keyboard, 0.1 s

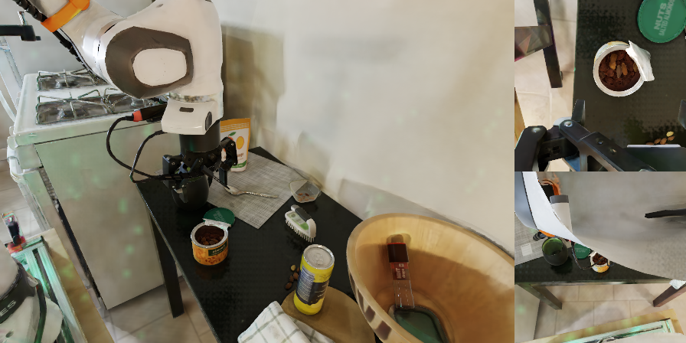R -95 350 454, -1 100 1, 77 0 63, 88. Camera 537, 2 54 84, 100 -5 0

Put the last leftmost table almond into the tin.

> x1
